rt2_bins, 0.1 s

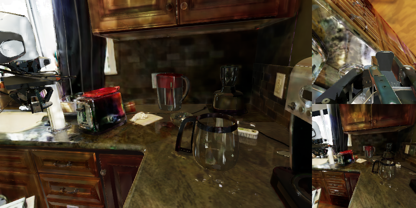R 397 -168 195, 33 4 -94, -6 100 2, 27. Camera -407 -235 371, 82 -51 -28, -54 -84 -6

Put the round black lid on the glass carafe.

0 112 115 135 129 129 117 254
